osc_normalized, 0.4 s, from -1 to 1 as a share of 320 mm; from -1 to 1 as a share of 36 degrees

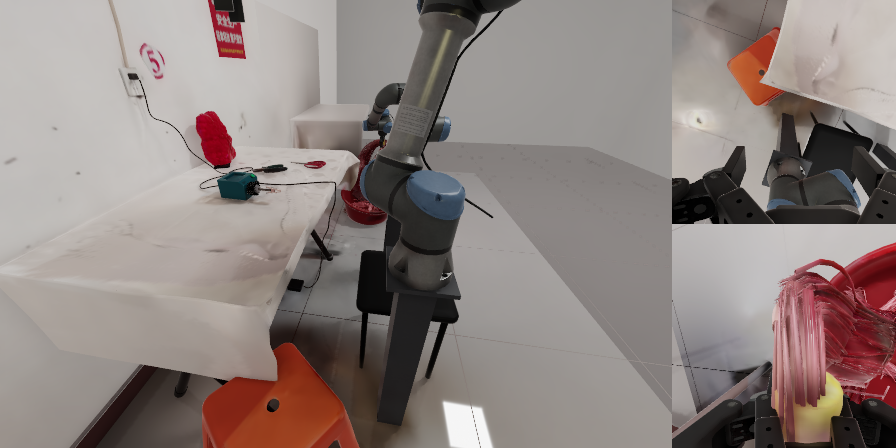R 107 -1340 584, -1 -43 -90, 13 89 -43, 31. L 334 512 1215, 0 0 -100, 31 -95 0, 86. Camera 121 932 1159, 14 -84 -52, -99 -16 0

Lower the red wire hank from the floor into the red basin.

[0.000, 0.000, -0.003, 0.000, 0.000, 0.000, 1.00, 0.000, 0.000, 0.000, 0.000, 0.000, 0.000, -0.98]
